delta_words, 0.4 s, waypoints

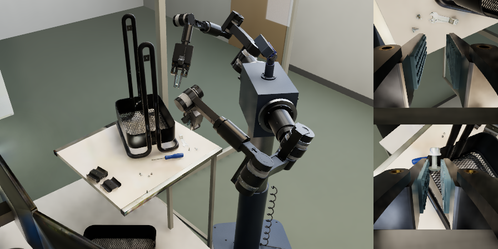R -49 944 1730, -19 74 -65, -98 -12 15, 11. L 19 1042 1518, -6 83 55, -53 -50 69, 20. Camera 1251, 0 56 83, 100 0 0

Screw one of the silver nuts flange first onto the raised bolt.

R right 2 down 1 near 1 tipaway 9 ccw 37 tipleft 32 close 11 L right 0 tipaway 0 open 1
